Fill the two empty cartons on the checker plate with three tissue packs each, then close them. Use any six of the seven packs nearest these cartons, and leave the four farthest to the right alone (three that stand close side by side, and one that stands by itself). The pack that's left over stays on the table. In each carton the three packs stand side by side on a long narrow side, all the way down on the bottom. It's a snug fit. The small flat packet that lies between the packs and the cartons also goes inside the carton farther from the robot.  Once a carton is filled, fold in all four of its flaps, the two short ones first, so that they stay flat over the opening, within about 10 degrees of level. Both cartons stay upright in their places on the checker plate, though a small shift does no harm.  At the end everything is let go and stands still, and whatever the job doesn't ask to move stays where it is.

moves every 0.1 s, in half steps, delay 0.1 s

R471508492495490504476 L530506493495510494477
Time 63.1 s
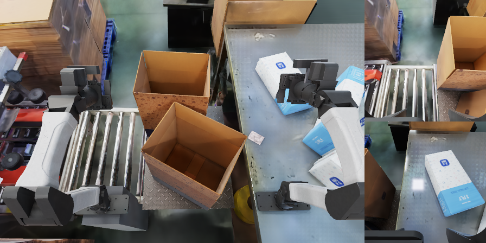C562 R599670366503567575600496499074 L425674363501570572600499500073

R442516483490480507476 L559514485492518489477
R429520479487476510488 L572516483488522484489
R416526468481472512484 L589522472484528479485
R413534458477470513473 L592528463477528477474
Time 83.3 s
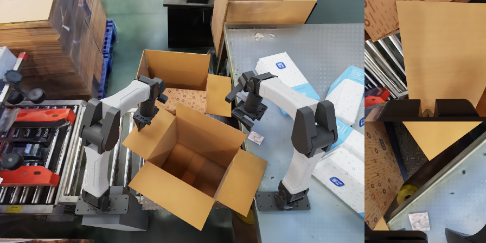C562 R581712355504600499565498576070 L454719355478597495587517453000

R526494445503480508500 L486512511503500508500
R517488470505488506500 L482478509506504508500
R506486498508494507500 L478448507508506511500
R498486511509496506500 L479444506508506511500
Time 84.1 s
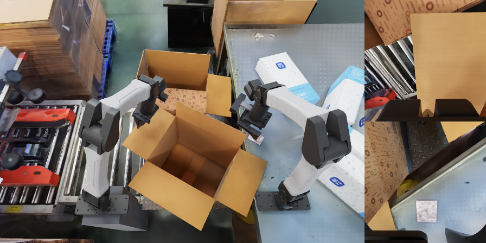C562 R584712348502600498558500581070 L456713359477597505584523451000

R500488503 L570434517524506479500
R500494500 L568446514521504479500
L577446509519504473500
L590442517523502467500
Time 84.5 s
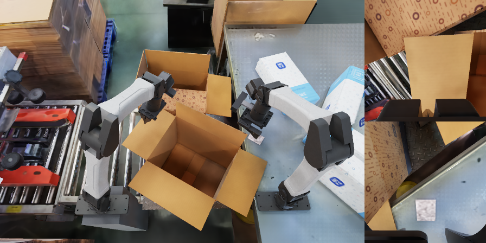C562 R584711348501600501559499581070 L463708360482597513583522448000

L596442520523502465500
L602438518523502460500
L602436513521504459500
L597436512520502460500
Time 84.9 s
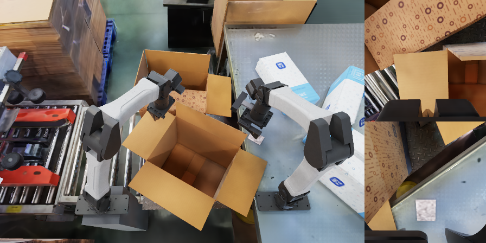C562 R584711348500600501559499581070 L475704362494598521583516447000

L600430507521504459500
L605426506520504457500
L600426502519504458500
L601420501517506457500
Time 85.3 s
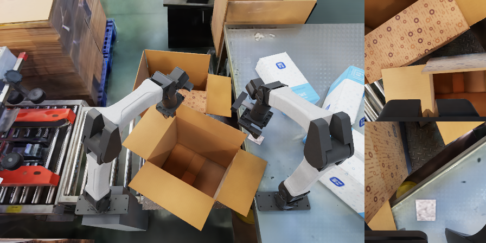C562 R584711348500600501559499581070 L487700362509596527582508444000

L598420496516506458500
L592420496515506461500
L572430496513504468500
L562432496510504470500
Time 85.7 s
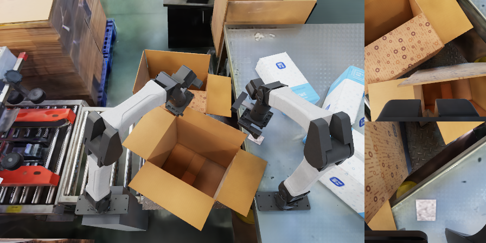C562 R584711348501600500559499581070 L499695361523592531580500440000

L554434495508502471500
L551434494509502473500
L548436491508502474500
L544438492507502477500
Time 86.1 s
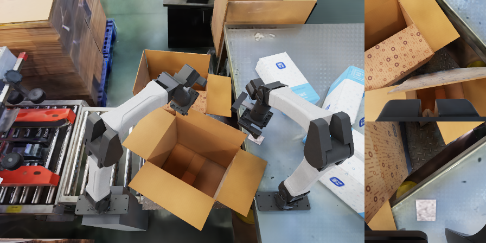C562 R584711348501600500559499581070 L505692361531590532579495438000

L540436493507502477500
L536438495509502478500
L535440493507502480500
L537440492507502480500
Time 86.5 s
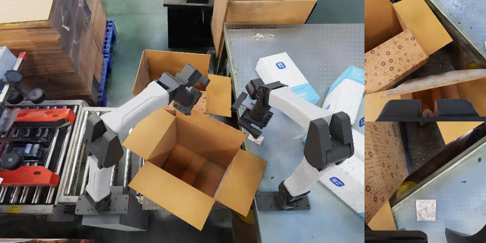C562 R584711348501600500559499581070 L508690360534588532578493437000

L532440493507500480500
L528448494506500481500
L521450494505500484500
L518452494506500485500
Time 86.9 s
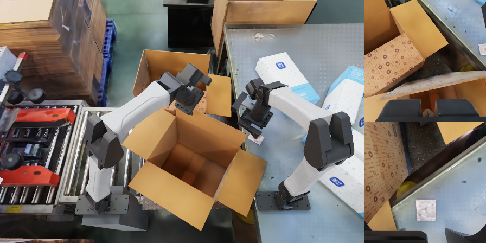C562 R584711348501600500559499581070 L510689360537587533577491436000

L516452495505498486500
L516452495505498486500
L514456495505500486500
L509470496503500490500
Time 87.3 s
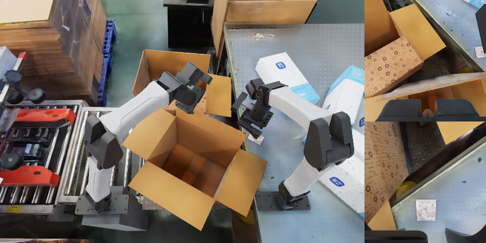C562 R584711348501600500559499581070 L512684360541585534576489437000

L503486498
L503504500
L501512502
L500512500
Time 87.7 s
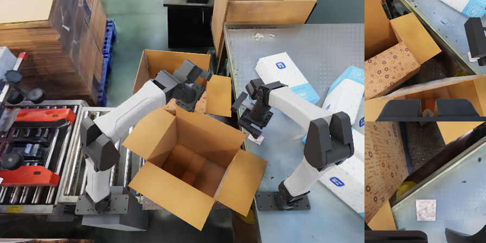C562 R584711348501600500559499581070 L512681359544583535576487436000

L498512501
L498512501
L498512501
L498512501
L498512501
L498512501
L500510500
R498506501507500512500 L500510500
R497512502513502528500 L498510501
R495512504520500540500 L498510501
R488502514529498545500 L498508501
R479496526538494547500 L498504501
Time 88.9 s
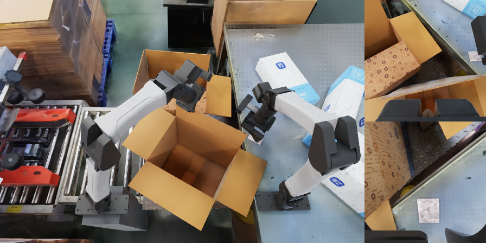C562 R586714345490599503562504578070 L512682359543583535576487437000

R475494529541490547500
R475494529542488546500
R476492531544486545500
R477504533545484539500
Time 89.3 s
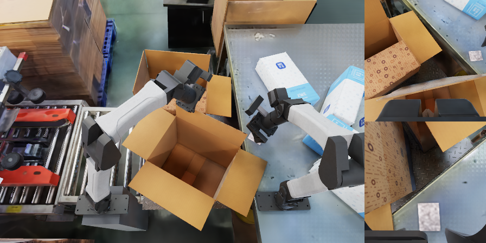C562 R585716345467592521562505578070 L512682359543583535576487437000

R477516533544484535500
R480512530535486523500
R483510530525488513500
R485502534520490507500
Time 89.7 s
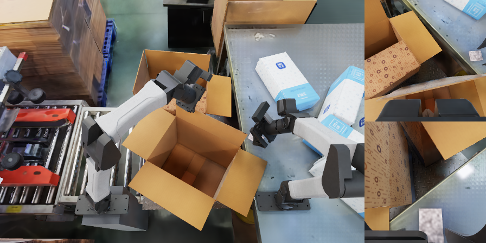C562 R584721346454584530559503581070 L512682359543583535576487437000

R490506530515494504500
R494516515508494501500
R495522506
R495524504
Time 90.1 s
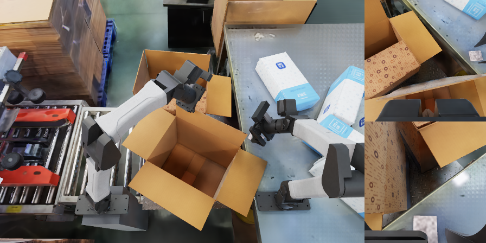C562 R583722349453581535558499581070 L512682359543583535576487437000

R495524504
R495522504
R495518504
R495512504
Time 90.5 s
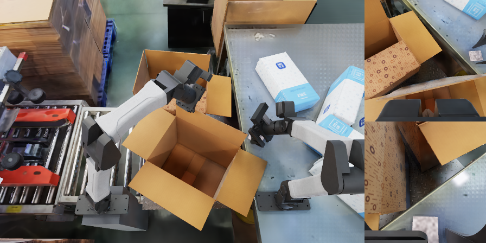C562 R583725349453581535558499581070 L512682359543583535576487437000

R495508504
R495508504
R495508504
R495508504
R495508504
R495508504
R495508504
R497508502
R497508502
R497508502
R495508504
R495508504
R495508504500496500469
R497508502500498500469
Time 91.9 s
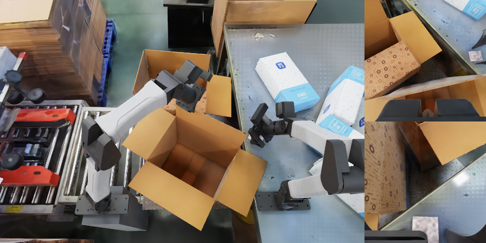C562 R583725349452581535558499582063 L512682359543583535576487437000

R500508503499498498482
R502508499
R502506499
R502506499
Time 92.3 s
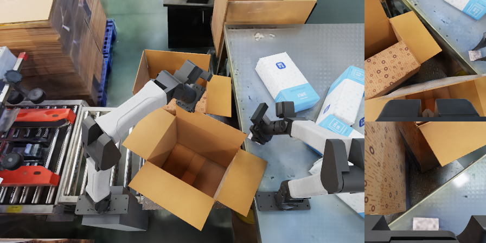C562 R583725350452580535558499582043 L512682359543583535576487437000

R502508499498498497506
R502508499
R502506499
R502508499
R502506499
R502508499
R502508499
R502508499
R502508499
R502508499
R502508499
R502506499
R502506499
R511482512
R521456524498500497500
R525440533
R524436552498510497500
R516448558492514496500
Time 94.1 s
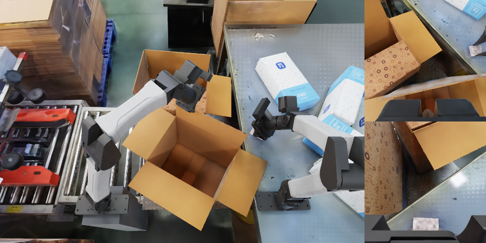C562 R585720355453580537558496582043 L512682359543583535576487437000

R513462558486520495500
R514470562484526495500
R514470565484532495500
R515470569486534495500
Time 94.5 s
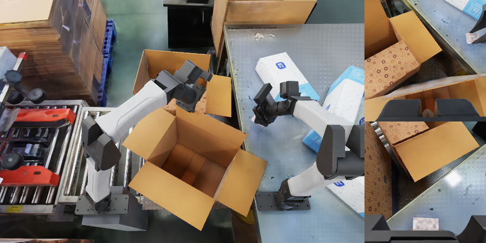C562 R587714368456580540563496578043 L512682359543583535576487437000

R510474570486536495500 L503530500496500505500
R505478569486536495500 L504558502490500510500
R500482570486536495500 L505582504485500514500
R498488570488536497500 L512586516488498511500
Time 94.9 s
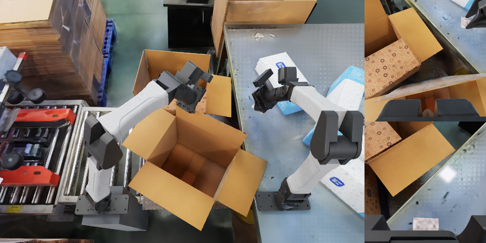C562 R588711383463582544573496568043 L512687360541585532577487437000

R499490571490538497500 L518572527496498505500
R499492571490538497500 L523554537
R494496572490538497500 L536526558514496489500
R491500574492540499500 L550506575524494482500
